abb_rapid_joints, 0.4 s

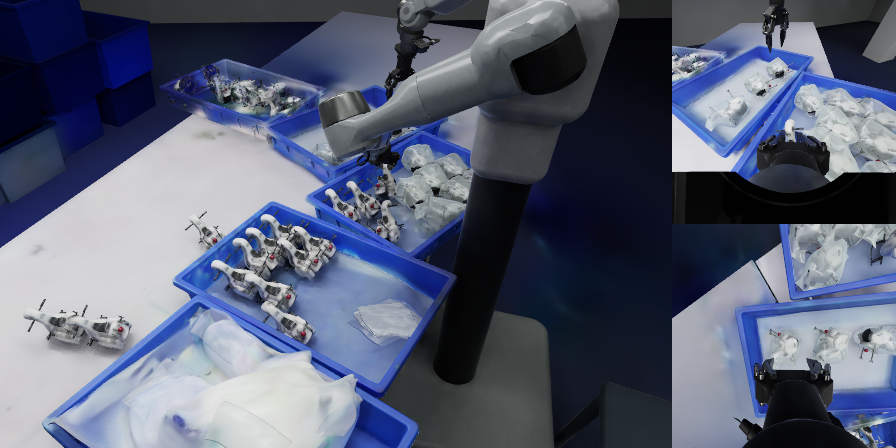R joints 56 3 -126 73 -48 42 -23, 346 -667 143, 11 -8 -99, 60 80 0, 78. L joints 2 -90 84 -73 -56 22 6, 304 -292 89, -3 -67 -75, -100 4 0, 24. Camera 90 1039 923, 21 -76 -62, -96 -28 1
T_ROB_R: MoveAbsJ [55.9,3.4,-126.2,72.8,-48.0,41.9,-23.0], vmax, fine, tool0;
T_ROB_R: g_MoveTo 78.4;
T_ROB_L: MoveAbsJ [1.7,-90.2,83.7,-72.6,-56.3,21.7,5.6], vmax, fine, tool0;
T_ROB_L: g_MoveTo 24.0;

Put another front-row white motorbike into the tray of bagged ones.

T_ROB_L: MoveAbsJ [2.3,-90.2,83.5,-71.8,-55.9,21.3,5.8], vmax, fine, tool0;
T_ROB_L: g_MoveTo 0.0;
